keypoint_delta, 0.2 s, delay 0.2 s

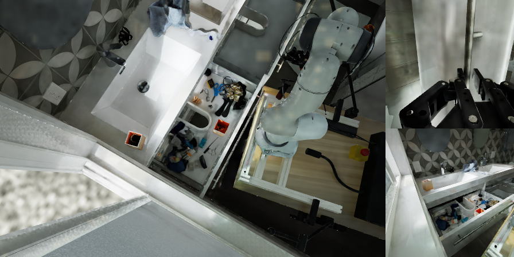R 528 1308 695, -61 72 34, -63 -69 35, 21. Camera 1194, 0 98 21, 100 0 0

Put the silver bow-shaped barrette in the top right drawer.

R518475488510512493490491504
